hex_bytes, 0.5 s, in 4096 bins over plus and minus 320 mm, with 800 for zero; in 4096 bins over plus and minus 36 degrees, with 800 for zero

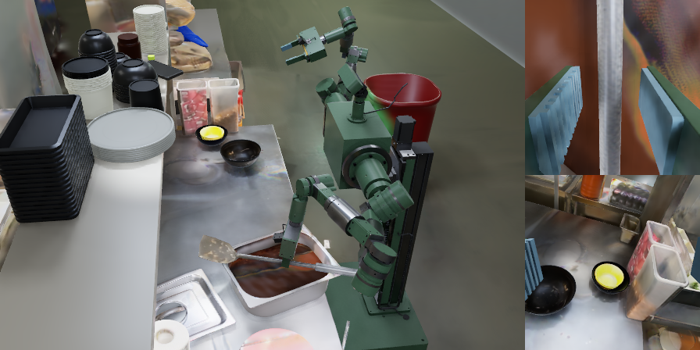R 101 803 2057, -93 36 -10, -21 -27 94, 86. L 75 1121 1177, -13 99 4, 24 -1 97, 33. Camera 1243, 0 56 83, 100 0 0

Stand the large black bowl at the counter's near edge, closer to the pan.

80277A87C7D06F67F006B8168057448018027FD9BA
